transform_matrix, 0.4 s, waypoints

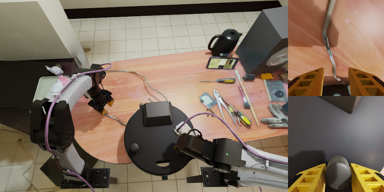R 121 -111 115, 39 27 -88, 58 -81 1, 33. L 308 232 62, -14 -16 -98, 82 -57 -2, 35. Camera -26 36 830, 46 1 -89, -1 -100 -2
right matrix: 0.712 0.585 0.389 0.121 0.519 -0.811 0.270 -0.111 0.474 0.010 -0.881 0.115; gripper: 0.033
left matrix: 0.556 0.820 -0.135 0.308 0.803 -0.572 -0.165 0.232 -0.213 -0.017 -0.977 0.062; gripper: 0.035

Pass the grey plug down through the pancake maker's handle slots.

right matrix: 0.717 0.581 0.385 0.121 0.513 -0.814 0.273 -0.111 0.472 0.002 -0.881 0.113; gripper: 0.018
left matrix: 0.432 0.893 -0.124 0.283 0.864 -0.449 -0.226 0.206 -0.258 -0.009 -0.966 0.069
